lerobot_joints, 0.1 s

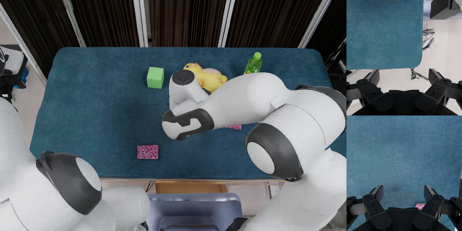R joints 31 8 6 -141 -2 149 86, 383 45 112, 0 0 -100, -100 2 0, 71. L joints 11 -25 28 -127 11 104 78, 313 553 391, -1 -2 -100, -100 -3 1, 85. Camera -165 51 1151, 50 2 -87, 5 -100 0
{"right_j1.pos": 31.4, "right_j2.pos": 8.4, "right_j3.pos": 6.0, "right_j4.pos": -140.6, "right_j5.pos": -2.3, "right_j6.pos": 148.7, "right_j7.pos": 85.6, "right_grip.pos": 83, "left_j1.pos": 11.2, "left_j2.pos": -24.8, "left_j3.pos": 28.2, "left_j4.pos": -127.5, "left_j5.pos": 11.0, "left_j6.pos": 104.0, "left_j7.pos": 77.8, "left_grip.pos": 100}

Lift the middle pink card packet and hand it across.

{"right_j1.pos": 28.9, "right_j2.pos": 8.2, "right_j3.pos": 4.7, "right_j4.pos": -141.9, "right_j5.pos": -1.3, "right_j6.pos": 150.1, "right_j7.pos": 81.8, "right_grip.pos": 84, "left_j1.pos": 11.2, "left_j2.pos": -24.8, "left_j3.pos": 28.2, "left_j4.pos": -127.5, "left_j5.pos": 11.0, "left_j6.pos": 104.0, "left_j7.pos": 77.8, "left_grip.pos": 100}
